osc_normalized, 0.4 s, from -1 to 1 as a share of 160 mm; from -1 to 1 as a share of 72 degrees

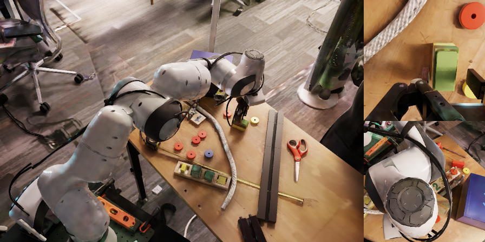R 714 -157 55, 0 1 -100, 99 14 0, 50. Camera -150 -483 1135, 51 37 -78, 59 -81 0

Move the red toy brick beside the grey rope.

[-0.077, 0.485, 0.298, -0.005, -0.003, 0.063, -0.99]
